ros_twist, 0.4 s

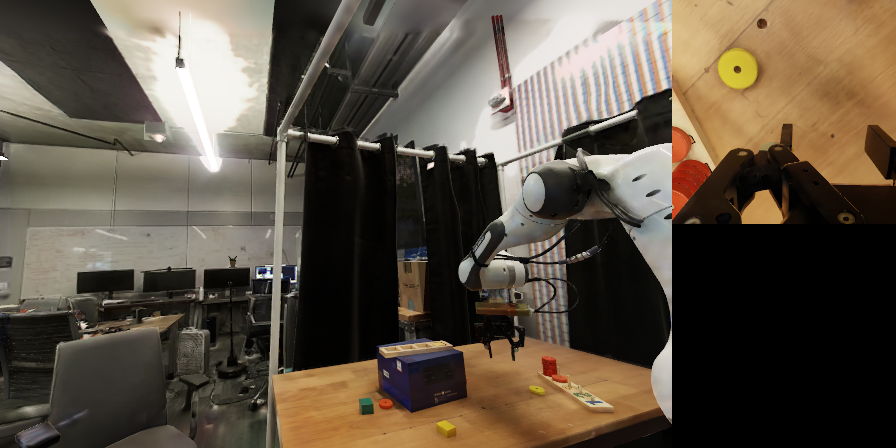R 571 -324 78, 1 0 -100, 78 63 1, 53. Camera -63 498 392, 91 -40 14, -39 -92 -4

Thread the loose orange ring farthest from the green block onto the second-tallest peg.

twist: {linear: {x: 0.066, y: 0.099, z: -0.016}, angular: {x: 0.00, y: 0.00, z: -0.31}}
gripper: {position: 0.052}
